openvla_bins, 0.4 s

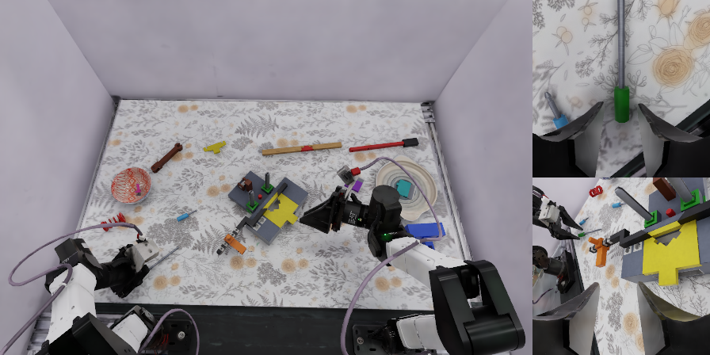R 105 97 818, -92 -22 31, 36 -22 91, 38. L -351 266 860, 35 12 93, 65 69 -33, 35. Camera 909, 0 -46 -89

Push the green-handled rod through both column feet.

128 128 128 128 128 128 103 128 128 128 128 128 128 98
